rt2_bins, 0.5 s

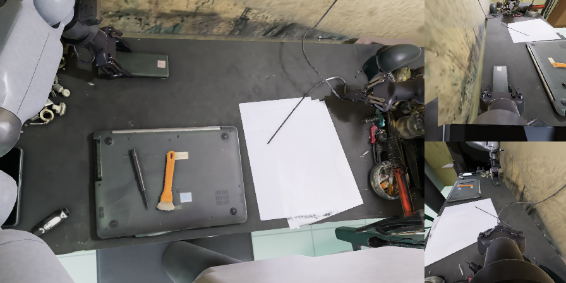R 411 -381 64, 14 70 -70, 98 -20 0, 3. L 522 156 11, -4 -57 -82, -100 5 1, 62. Camera 154 201 846, 19 -26 -95, -10 -96 25

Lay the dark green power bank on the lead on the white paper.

0 128 128 128 128 128 128 255 120 112 160 128 130 126 127
